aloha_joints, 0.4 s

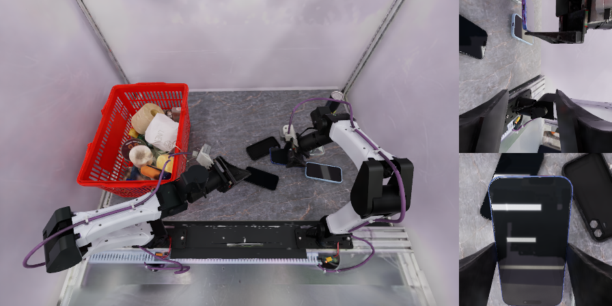R joints 3 93 69 -63 -46 -84, 284 -183 124, -1 73 -69, 100 0 -1, 72. L joints -61 56 31 7 -10 -77, 172 -5 206, 61 -73 -31, -1 -40 92, 48. Camera -109 17 851, 49 3 -87, 1 -100 -3
[-1.057, 0.986, 0.545, 0.125, -0.175, -1.350, 0.57, 0.061, 1.620, 1.206, -1.096, -0.811, -1.467, 0.85]

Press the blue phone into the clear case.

[-1.061, 0.987, 0.545, 0.118, -0.177, -1.350, 0.57, -0.045, 1.765, 1.332, -1.145, -0.679, -1.607, 0.36]
